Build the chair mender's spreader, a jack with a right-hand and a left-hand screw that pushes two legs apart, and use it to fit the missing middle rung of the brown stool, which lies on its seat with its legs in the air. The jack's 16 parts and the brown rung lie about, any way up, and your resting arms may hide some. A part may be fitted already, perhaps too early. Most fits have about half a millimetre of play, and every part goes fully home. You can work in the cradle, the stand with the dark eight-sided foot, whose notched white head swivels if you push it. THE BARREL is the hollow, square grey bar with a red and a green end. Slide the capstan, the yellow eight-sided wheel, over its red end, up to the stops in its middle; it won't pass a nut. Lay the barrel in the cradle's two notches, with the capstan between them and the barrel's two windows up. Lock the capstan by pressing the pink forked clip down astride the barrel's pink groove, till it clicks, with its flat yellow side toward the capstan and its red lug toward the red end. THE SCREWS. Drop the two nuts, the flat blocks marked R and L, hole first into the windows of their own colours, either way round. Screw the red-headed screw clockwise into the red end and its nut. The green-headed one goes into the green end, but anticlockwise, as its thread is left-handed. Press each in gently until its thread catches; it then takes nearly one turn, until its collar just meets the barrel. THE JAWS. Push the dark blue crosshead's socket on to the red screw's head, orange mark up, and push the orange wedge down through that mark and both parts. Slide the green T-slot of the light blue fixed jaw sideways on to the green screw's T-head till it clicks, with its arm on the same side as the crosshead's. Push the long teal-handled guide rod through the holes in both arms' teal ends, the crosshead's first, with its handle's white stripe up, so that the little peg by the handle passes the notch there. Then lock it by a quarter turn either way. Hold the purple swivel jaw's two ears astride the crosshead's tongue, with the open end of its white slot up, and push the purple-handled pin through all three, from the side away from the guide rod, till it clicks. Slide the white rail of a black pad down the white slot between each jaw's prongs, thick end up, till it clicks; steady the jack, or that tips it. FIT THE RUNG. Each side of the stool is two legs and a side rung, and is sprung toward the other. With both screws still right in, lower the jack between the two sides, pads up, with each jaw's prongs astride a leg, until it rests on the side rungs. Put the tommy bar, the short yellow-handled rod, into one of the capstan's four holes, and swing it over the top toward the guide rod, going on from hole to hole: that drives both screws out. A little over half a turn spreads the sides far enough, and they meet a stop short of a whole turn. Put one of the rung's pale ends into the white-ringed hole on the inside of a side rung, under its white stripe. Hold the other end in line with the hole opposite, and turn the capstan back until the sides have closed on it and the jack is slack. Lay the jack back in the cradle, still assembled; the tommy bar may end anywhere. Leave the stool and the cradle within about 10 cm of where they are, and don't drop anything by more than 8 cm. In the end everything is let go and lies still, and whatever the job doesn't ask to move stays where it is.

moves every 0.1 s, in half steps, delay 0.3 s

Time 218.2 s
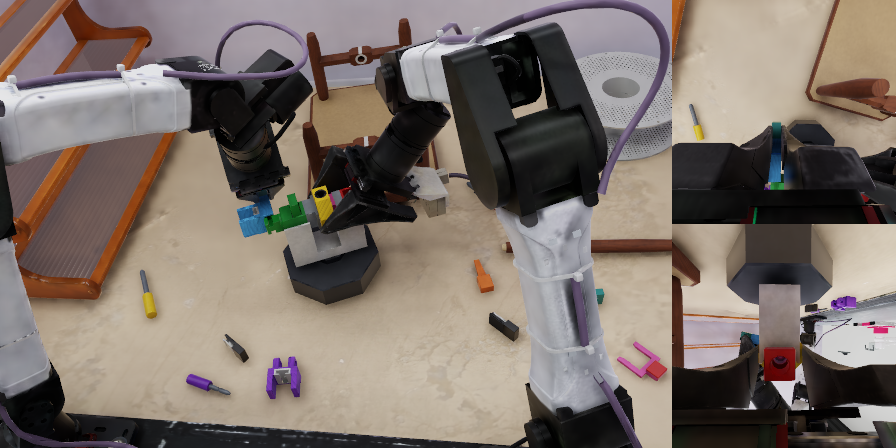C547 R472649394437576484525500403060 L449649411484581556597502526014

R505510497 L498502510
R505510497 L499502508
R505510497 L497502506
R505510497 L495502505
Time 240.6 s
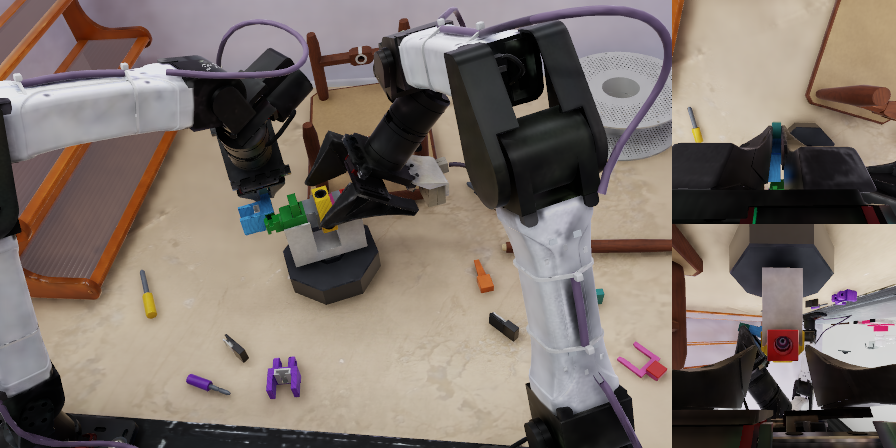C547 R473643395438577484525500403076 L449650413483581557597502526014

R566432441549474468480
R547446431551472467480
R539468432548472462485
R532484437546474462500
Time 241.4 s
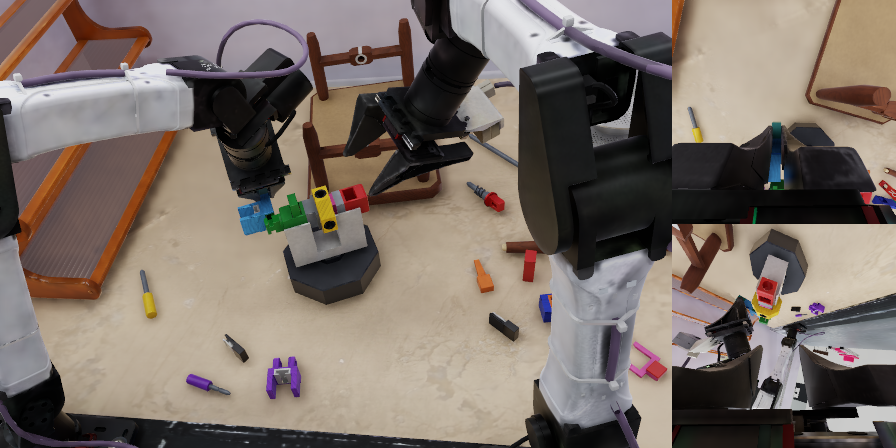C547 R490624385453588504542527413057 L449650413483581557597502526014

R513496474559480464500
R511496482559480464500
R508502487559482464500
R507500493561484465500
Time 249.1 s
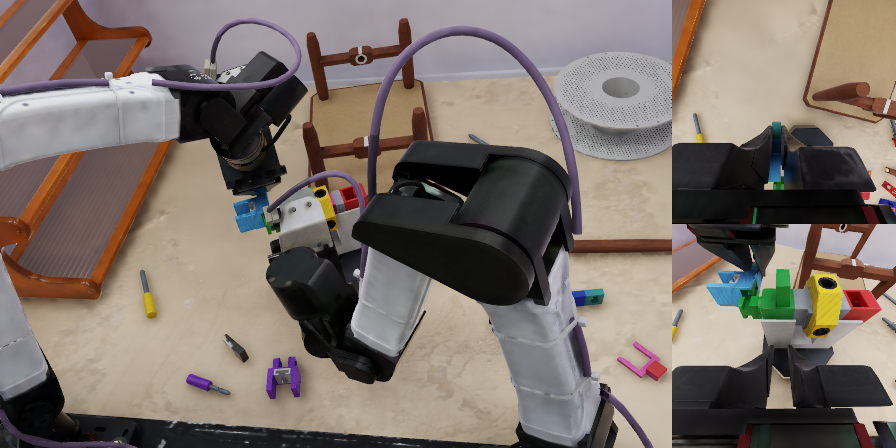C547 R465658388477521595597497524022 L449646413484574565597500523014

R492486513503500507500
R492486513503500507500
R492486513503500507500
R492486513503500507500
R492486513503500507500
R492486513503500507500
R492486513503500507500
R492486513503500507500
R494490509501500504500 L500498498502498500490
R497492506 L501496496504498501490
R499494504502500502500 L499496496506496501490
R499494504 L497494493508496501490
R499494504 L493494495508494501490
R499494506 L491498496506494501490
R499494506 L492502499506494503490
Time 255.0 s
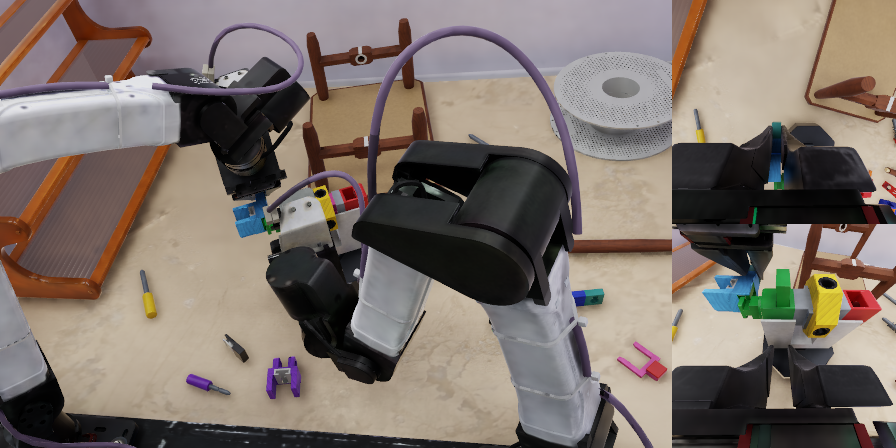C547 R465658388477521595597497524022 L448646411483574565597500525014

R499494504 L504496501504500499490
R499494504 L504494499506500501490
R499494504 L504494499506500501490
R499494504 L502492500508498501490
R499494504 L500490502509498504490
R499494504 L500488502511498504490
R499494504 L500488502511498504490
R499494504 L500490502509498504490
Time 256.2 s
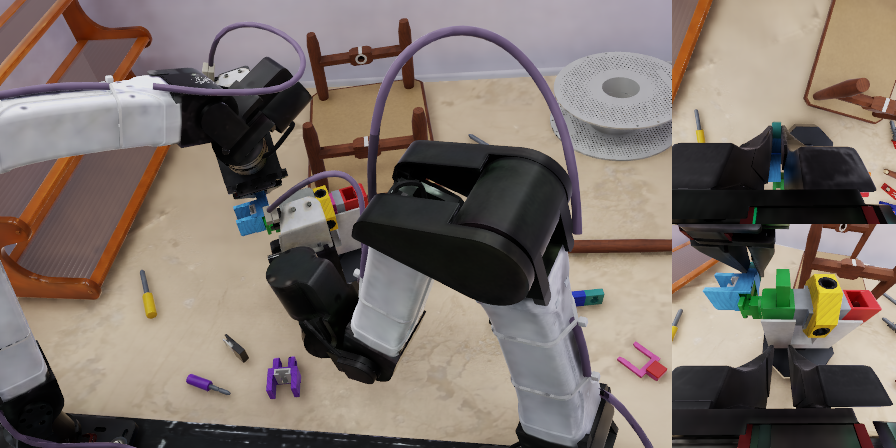C547 R465658388477521595597497524022 L449646411482572567597500526014

R499494504 L500496502
R499494504
R499494504
R499494504
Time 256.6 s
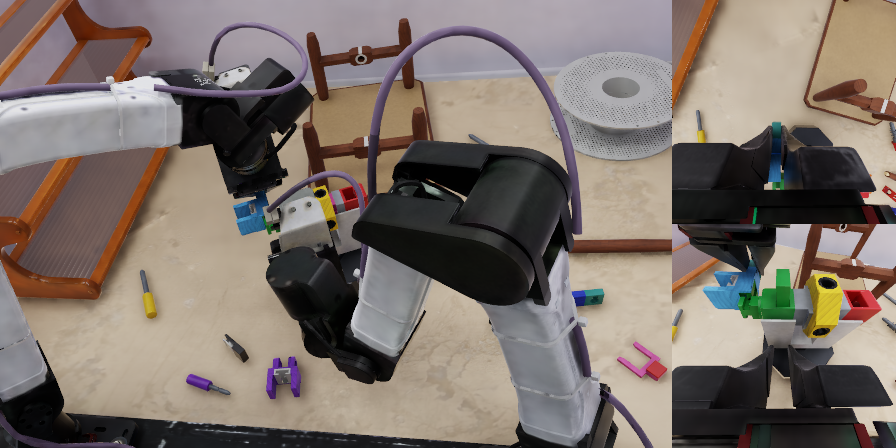C547 R465658388477521595597497524022 L449645411481570568596501526014

R499494504 L494500499
R499494504 L492500501500500502490
R499494504 L490500498
R499494504 L490500498
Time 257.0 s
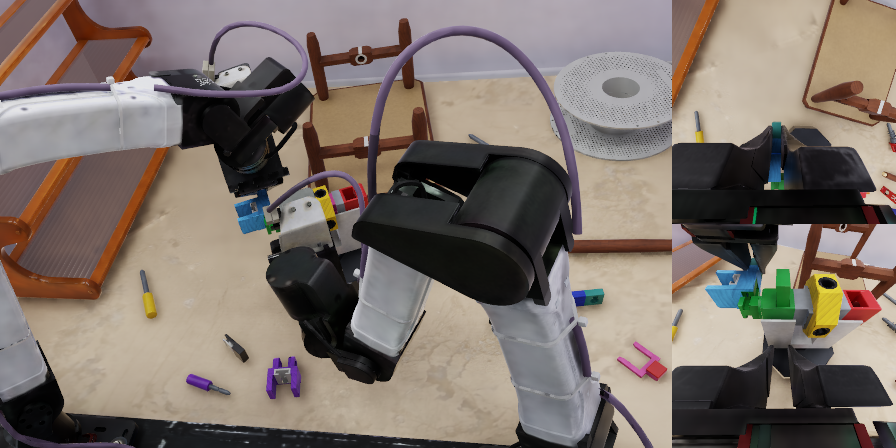C547 R465658388477521595597497524022 L449645412481570569596500526014

R499494504 L490500498
R499494504 L490500498
R499494504 L490500498
R499494504 L490500498
R499494504 L492500497
R499494504 L494498497
R499494504 L496498497
R499494504 L498496500
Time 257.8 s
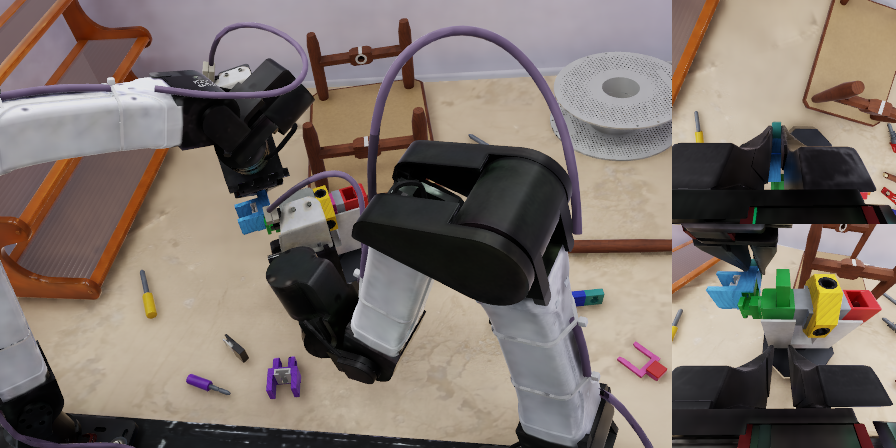C547 R465658388477521595597497524022 L449645412481570569596500526014

R499494504
R499494504
R499494504
R499494504 L503502494
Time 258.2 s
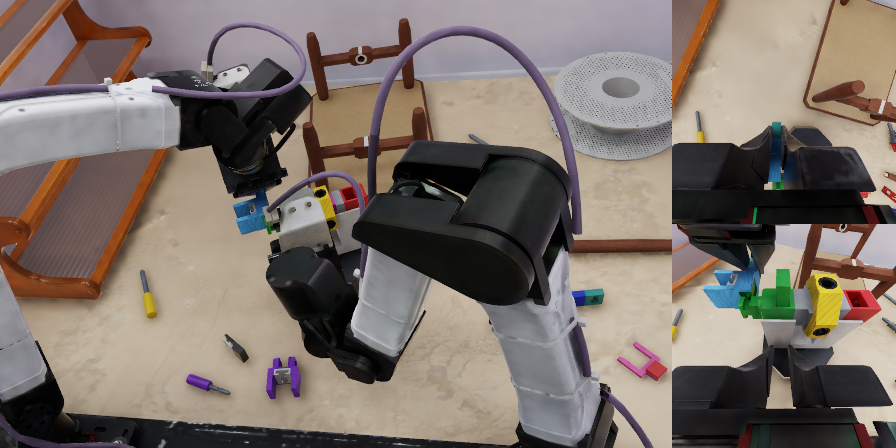C547 R465658388477521595597497524022 L449645411481570569597500526014

R499494504 L503502492
R499494504 L504502491
R499494504 L503502492
R499494504 L504500491
R499494504 L504500491
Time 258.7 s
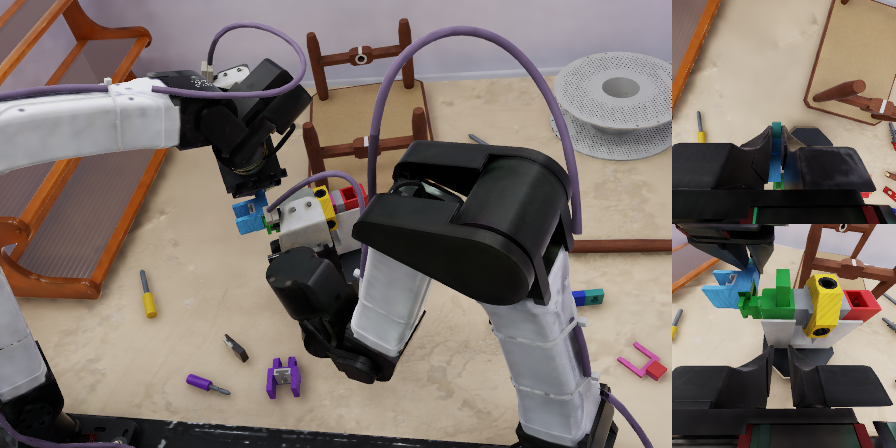C547 R465658388477521595597497524022 L448645411481570569597501526014

R499494504 L504502489
R499494504 L504502487
R499494504 L506502489
R499494504 L506502489
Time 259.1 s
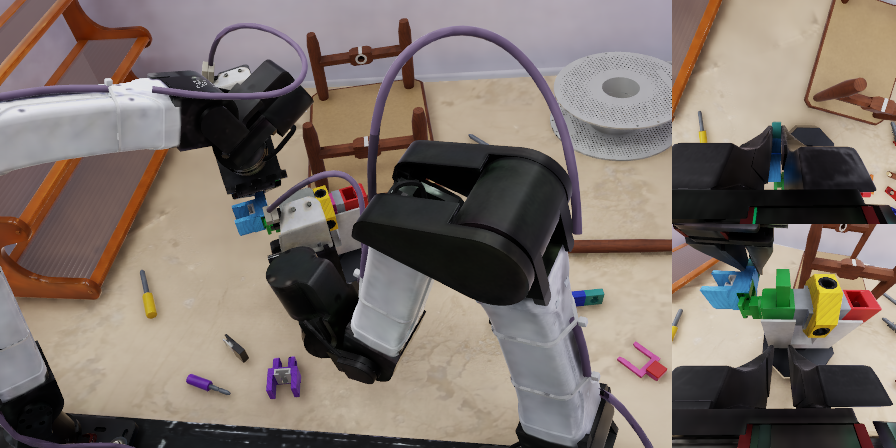C547 R465658388477521595597497524022 L448645411481569569597501526014

R499494504 L506504489
R499494504 L506504489
R499494504 L506504489
R499494504 L506504489
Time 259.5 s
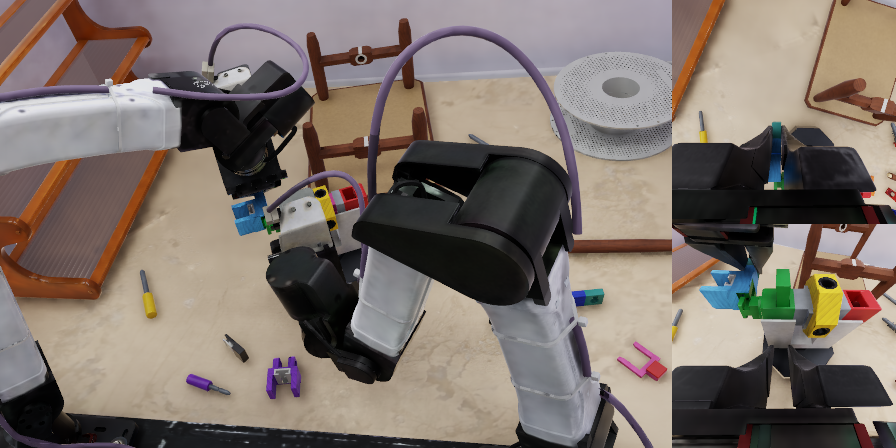C547 R465658388477521595597497524022 L448644411480569570597502526014

R499494504 L506504489
R499494504 L508504489
R499494504 L508504491
R499494504 L508504491496504497490
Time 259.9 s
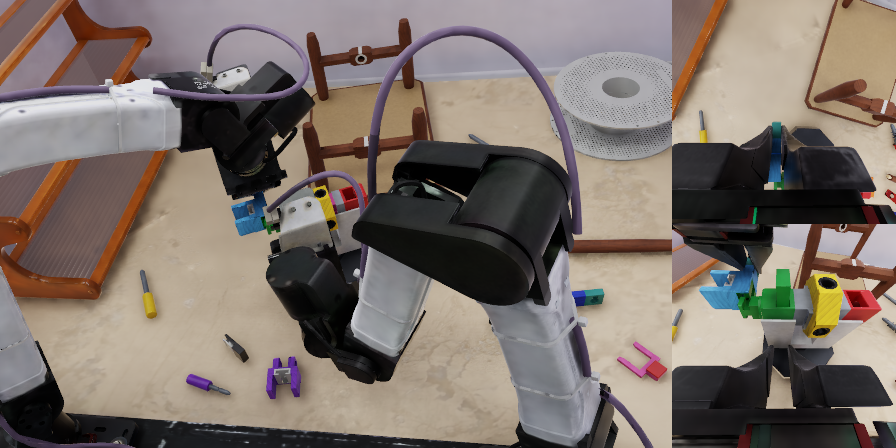C547 R465658388477521595597497524022 L448644411479568570596501527014

R499494504 L500500500500500500490
R499494504
R499494504
R499494504
R499494504 L501502504
R499494504 L501504508
R499494504 L501504506
R499494504 L501504506
R499494504 L501504506
R499494504 L501504506
R499494504 L501504506
R499494504 L501504506
R499494504 L501504506
R499494504 L501502506
R499494504 L501502506
R499494504 L501502506
R499494504 L501502506
R499494504 L501502506
R499494504 L501502506
R499494504 L501502504
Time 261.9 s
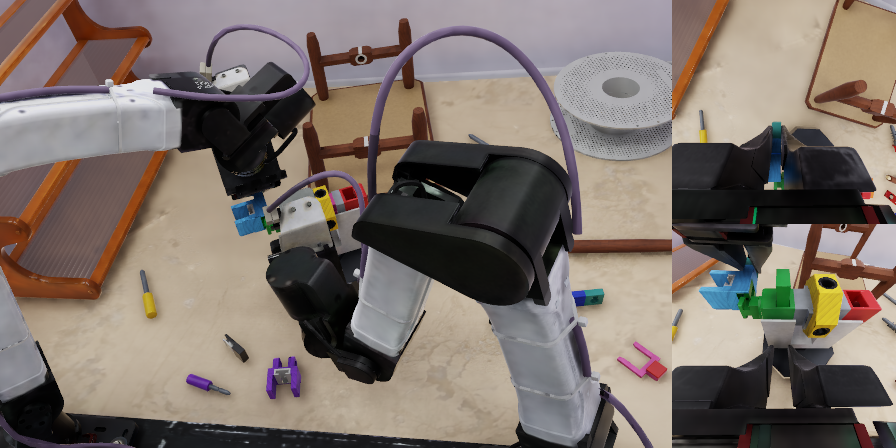C547 R465658388477521595597497524022 L448644411479568570596501528014

R499494504 L501502504
R499494504 L501502504
R499494504 L501500504
R499494504 L499500504
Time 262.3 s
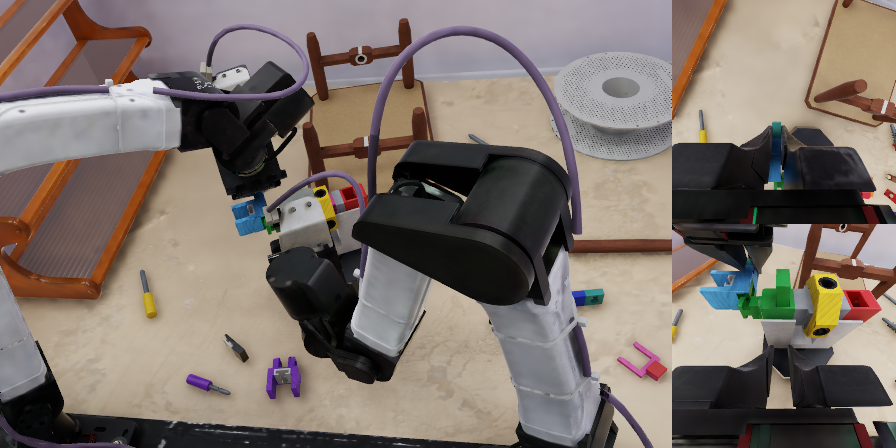C547 R465658388477521595597497524022 L448644411479569570596501527014

R499494504 L497494506
R499494504 L497494506
R499494504 L499494506
R499494504 L499494506
R499494504 L499494506
R499494504 L499494506
R499494504 L499496504
R499494504 L497496504
R499494504 L497496504
R499494504 L497496504
R499494504
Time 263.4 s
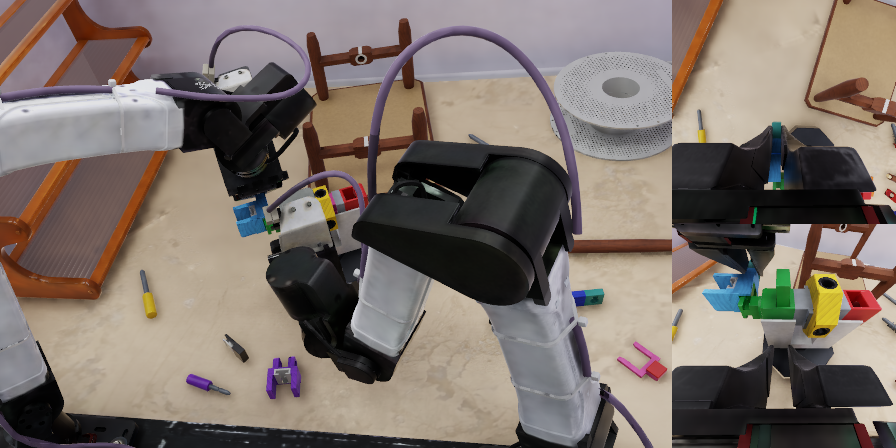C547 R465658388477521595597497524022 L448645411479569569596501527014

R499494504
R499494504
R499494504
R499494504 L503498494
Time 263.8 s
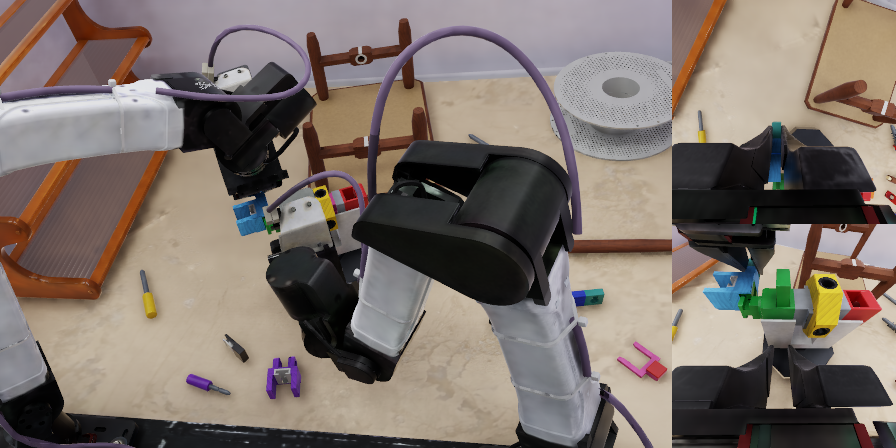C547 R465658388477521595597497524022 L448645411479568570596501528014

R499494504 L506498491
R499494504 L506498489
R499494504 L504498487
R499494504 L503500484
R499494504 L503502482
R499494504 L503502482
R499494504 L503502484
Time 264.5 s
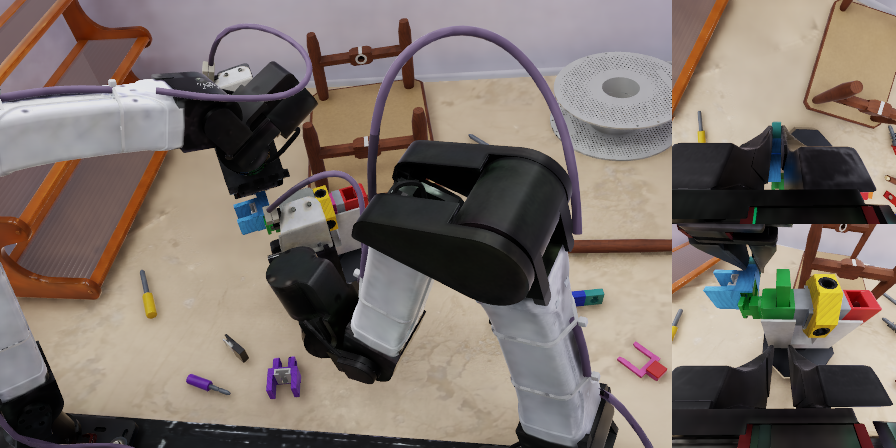C547 R465658388477521595597497524022 L449644411479567571596501528014

R499494504 L505504485
R499494504 L505504485494502499490
R499494504 L505504485494502499490
R499494504 L505506485
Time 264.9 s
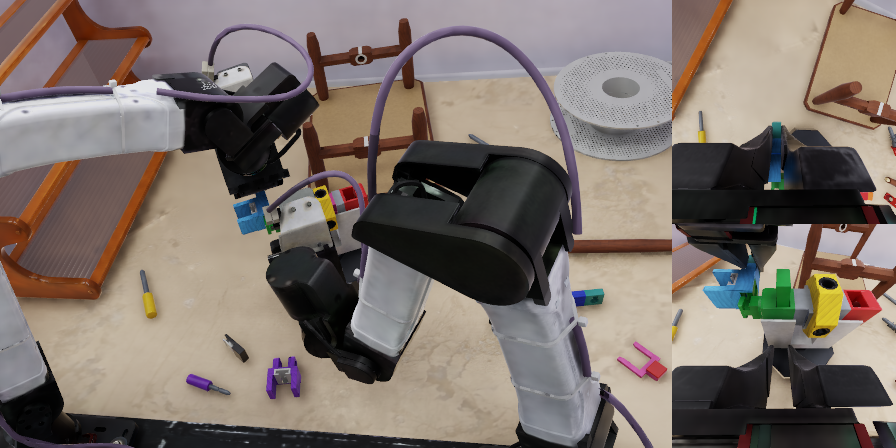C547 R465658388477521595597497524022 L449644411478566572596501528014

R499494504 L504506487
R499494504 L504508487
R499494504 L504508489494502499490
R499494504 L500500500500500500490
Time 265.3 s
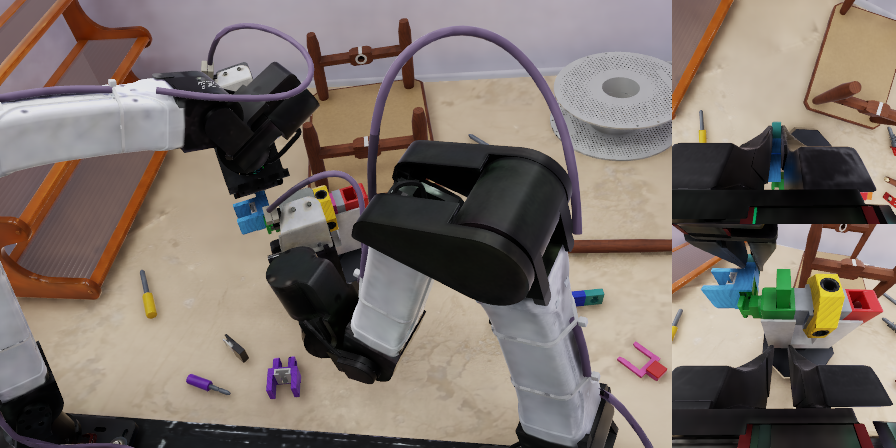C547 R465658388477521595597497524022 L449643411478566571596501529014

R499494504 L500500500
R499494504
R499494504
R499494504 L496502501
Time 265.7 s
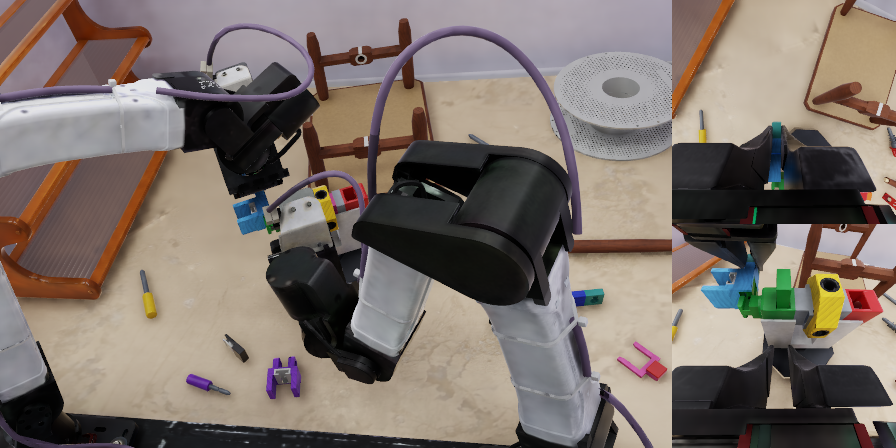C547 R465658388477521595597497524022 L448643411478566572596501529014

R499494504 L492506501
R499494504 L492506501
R499494504 L492506501
R499494504 L492506501
R499494504 L492506501
R499494504 L492506501
R499494504 L494504501
R499494504 L494500501
R499494504 L494498501
R499494504 L494498499
R499494504 L494498499
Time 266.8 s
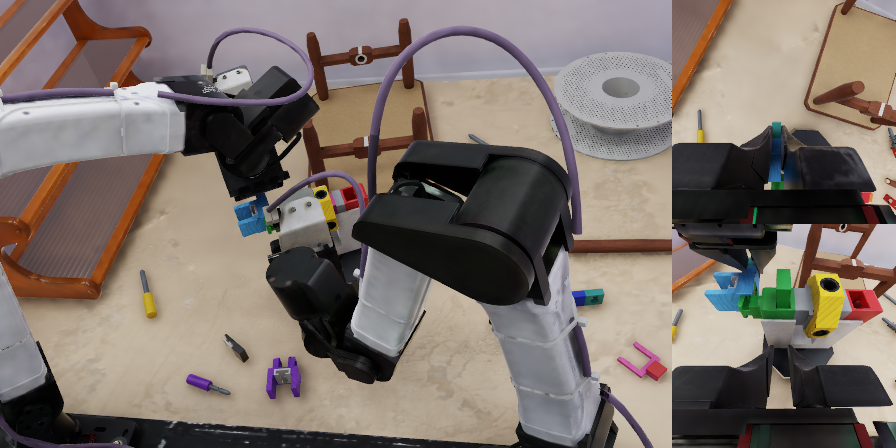C547 R465658388477521595597497524022 L448644411478566572596500529014

R499494504 L494496499
R499494504 L494498499
R499494504 L494498501
R499494504 L494498501
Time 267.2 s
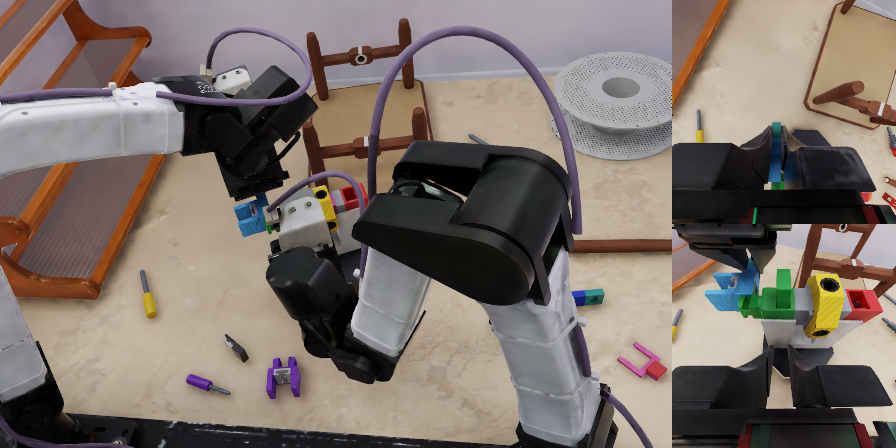C547 R465658388477521595597497524022 L449644411478566572596500529014

R499494504 L494498501
R499494504 L496498499
R499494504
R499494504
R499494504 L499496504
R499494504 L499496504
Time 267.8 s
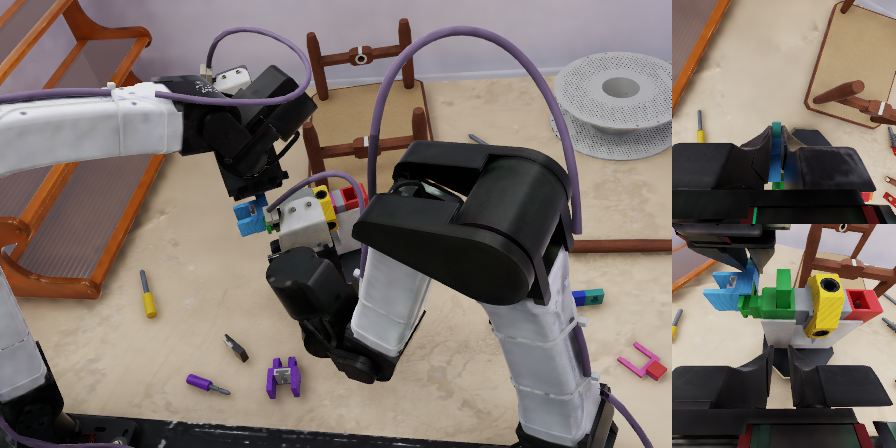C547 R465658388477521595597497524022 L448644411478567571596501529014

R499494504 L499496504
R499494504 L499496504
R499494504 L499496504
R499494504 L499496504
R499494504 L499496504
R499494504 L499496504
R499494504 L499496504
R499494504 L499496504
R499494504 L500496502
R499494504 L502496502
R499494504
R499494504 L500498502
R499494504 L499498504
R499494504 L500498502
R499494504
R499494504
R499494504
R499494504
R499494504
R499494504 L504500499
R499494504 L507500493
R499494504 L508500491
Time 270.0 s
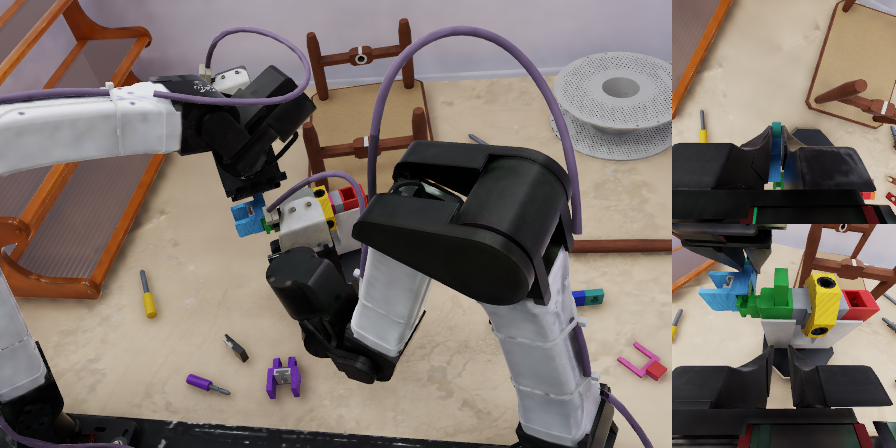C547 R465658388477521595597497524022 L448644410478567571596501529014

R499494504 L506502491
R499494504 L506502489
R499494504 L506502487
R499494504 L506504489
R499494504 L504504491
R499494504 L503504492
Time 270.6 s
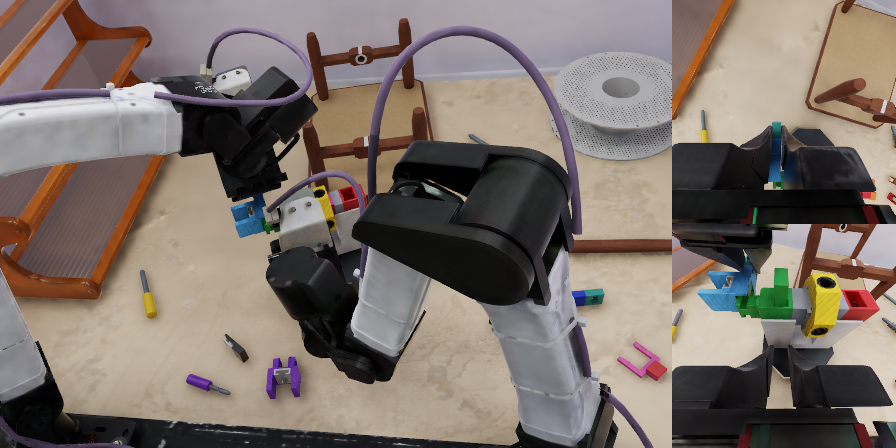C547 R465658388477521595597497524022 L448644410478566572596502528014

R499494504 L503504492
R499494504 L503504492
R499494504 L503504494
R499494504 L503502494
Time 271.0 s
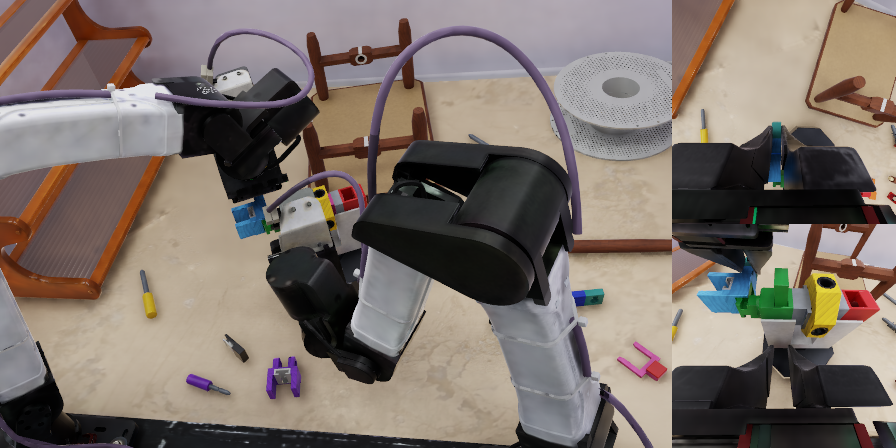C547 R465658388477521595597497524022 L448644409478566572596502528014

R499494504 L502502498
R499494504
R499494504
R499494504
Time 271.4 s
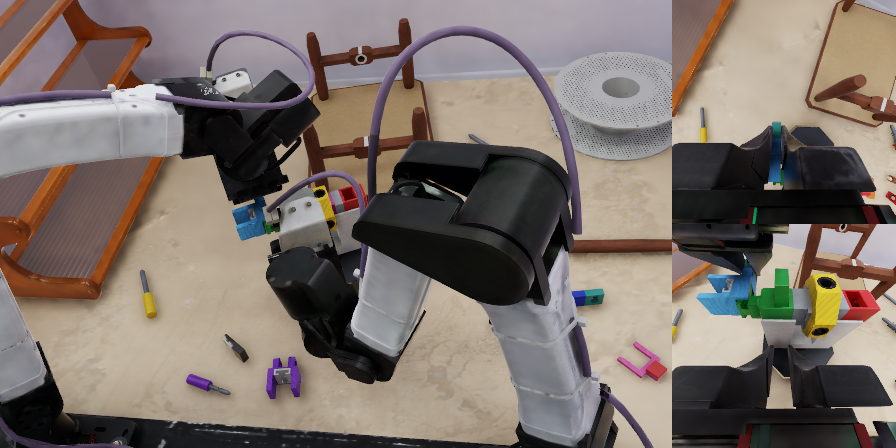C547 R465658388477521595597497524022 L448644409477566572596501529014

R499494504
R499494504
R499494504
R499494504
R499494504
R499494504
R499494504
R499494504 L503502494
R499494504 L504502491496502499490
R499494504 L506502489
R499494504 L507502485
R499494504 L508500481494504499490
R499494504 L510500479494504499490
R499494504 L511500476492506497490
R499494504 L513500474492506497490
R499494504 L514502470491506496490
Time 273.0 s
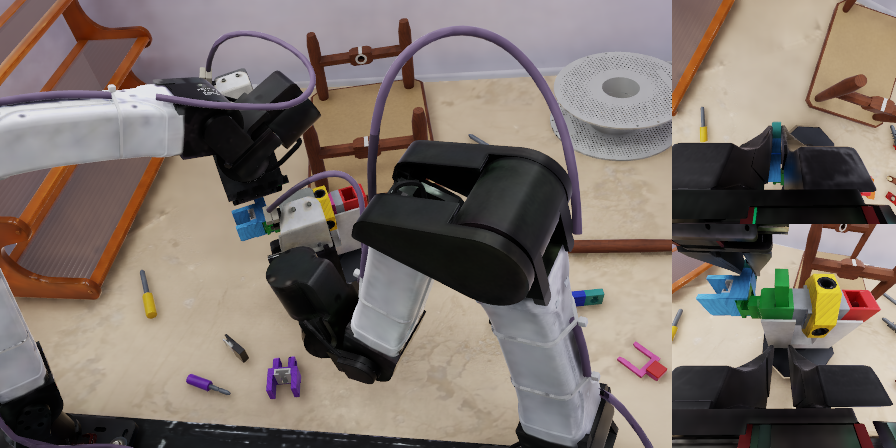C547 R465658388477521595597497524022 L448644409477566572596501530014

R499494504 L514502468491508496490
R499494504 L514502468491506494490
R499494504 L512502470491506494490
R499494504 L511502472491506494490
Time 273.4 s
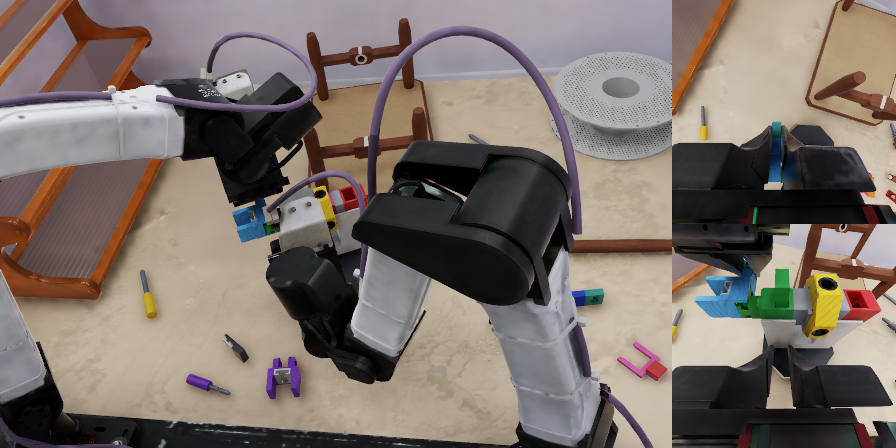C547 R465658388477521595597497524022 L449644408477566572596501529014

R499494504 L506502481492504497490
R499494504 L498500487494502497490
R499494504 L498500489494500497490
R499494504 L498500489494500497490
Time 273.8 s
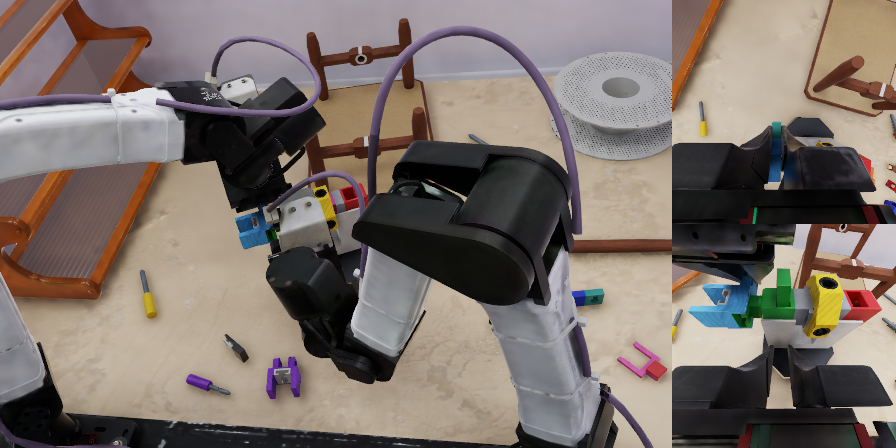C547 R465658388477521595597497524022 L450644404480568571596501526014

R499494504 L500500490494500497490
R499494504 L501500492
R499494504 L501500492
R499494504 L501502494
R499494504 L501502494
R499494504 L501502494
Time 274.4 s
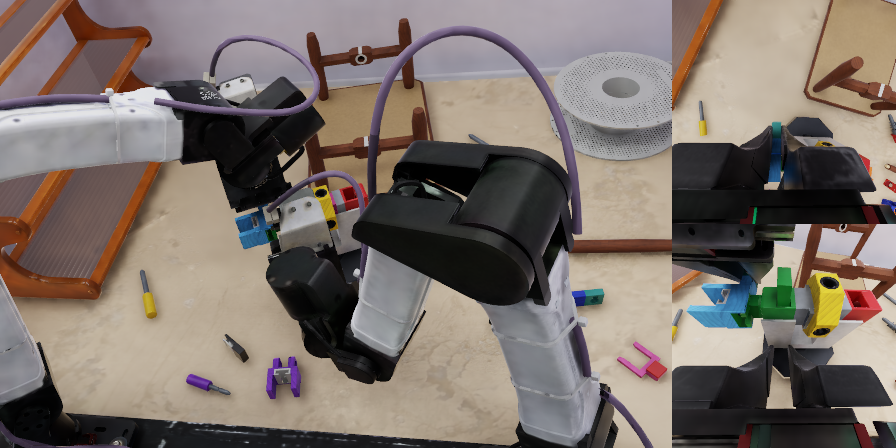C547 R465658388477521595597497524022 L450644404480568571596501527014

R499494504 L501502494
R500496500 L501502494
R500500498500500500500 L501502494
L501502494
L501502494
R500500498500500500518 L501502494498502500514
R500500498500500500518 L501502494498502500513
R502500498500500500513 L501502494498502500512
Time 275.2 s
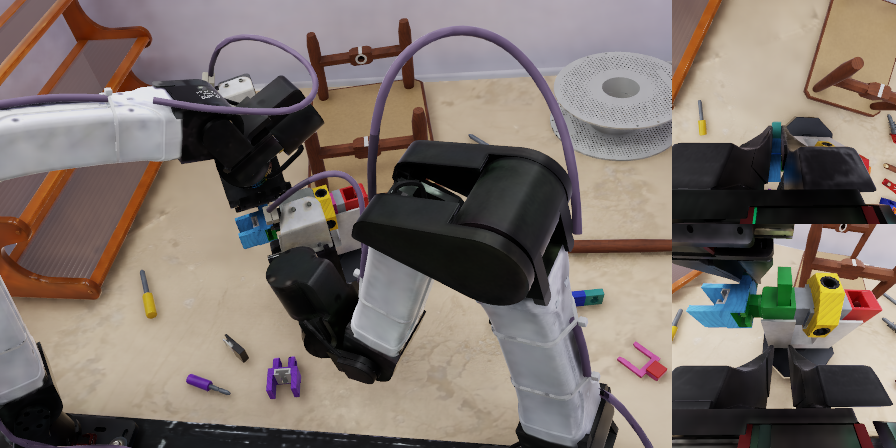C547 R465658388477521595597497524022 L450644404480568570596500527014

L497502506
L494506513505498505500
L494506513505498507500
L494506513505498505500
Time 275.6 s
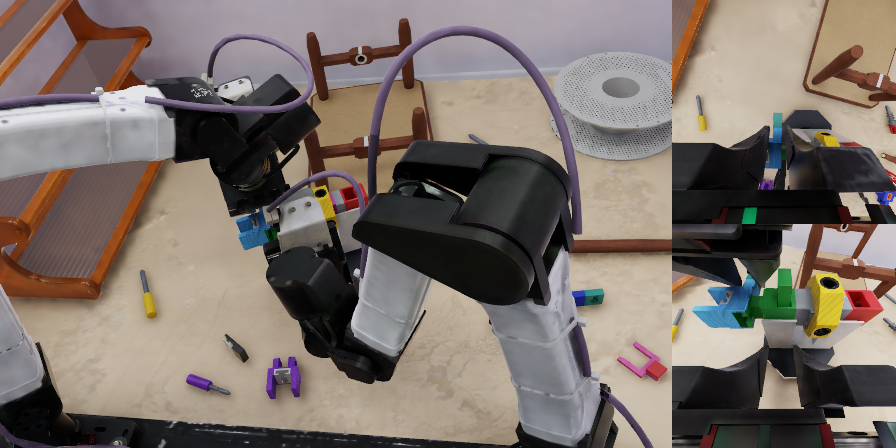C547 R465658388476521595597497525039 L451643401483571568597499525025

L494506511505498505500
L496506511505498505500
L498504510
L501504506
L501506504
L502504502
